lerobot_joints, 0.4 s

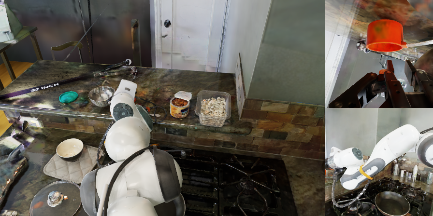R joints 29 49 -16 -77 -24 195 13, 857 354 231, 87 33 -37, -45 84 -30, 23. Camera -46 -3 882, 78 14 -61, 18 -98 0
{"j1.pos": 29.4, "j2.pos": 48.5, "j3.pos": -15.7, "j4.pos": -77.0, "j5.pos": -24.0, "j6.pos": 194.7, "j7.pos": 13.4, "grip.pos": 26}

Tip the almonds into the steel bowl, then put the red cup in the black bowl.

{"j1.pos": 29.8, "j2.pos": 47.8, "j3.pos": -16.1, "j4.pos": -77.9, "j5.pos": -23.8, "j6.pos": 194.7, "j7.pos": 13.3, "grip.pos": 26}
